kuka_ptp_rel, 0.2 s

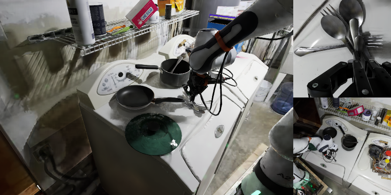R joints -10 -7 -2 -149 -2 144 17, 433 -85 37, 1 -1 -100, 43 90 0, 9. Camera 13 533 548, 64 -50 -58, -60 -80 2

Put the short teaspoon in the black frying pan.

PTP_REL {A1 0.00, A2 -0.03, A3 0.00, A4 -0.05, A5 0.00, A6 0.00, A7 0.00}
GRIP(0.2)
